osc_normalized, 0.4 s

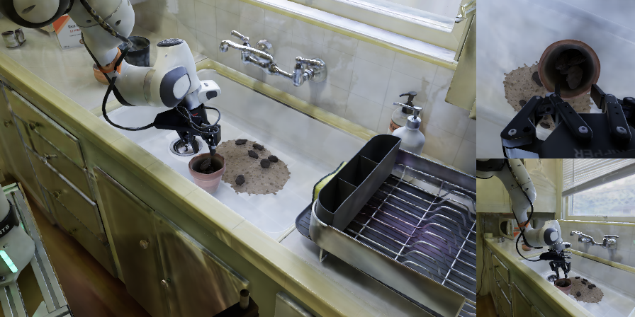R 568 49 128, 16 -11 -98, -53 83 -18, 49. Camera 91 -843 918, 43 64 -63, 83 -56 0

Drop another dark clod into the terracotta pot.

[-0.002, -0.003, 0.001, 0.000, 0.000, 0.000, -0.15]
